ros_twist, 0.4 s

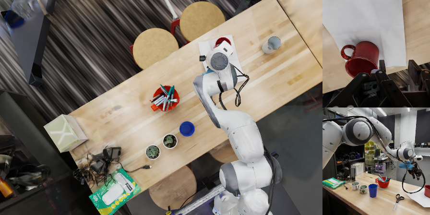R 708 -349 154, 20 -28 -94, 56 82 -12, 41. Camera 544 82 1439, 7 -5 -100, -55 -83 0

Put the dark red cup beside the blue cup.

twist: {linear: {x: 0.059, y: -0.090, z: -0.016}, angular: {x: -0.06, y: -0.08, z: -0.03}}
gripper: {position: 0.040}
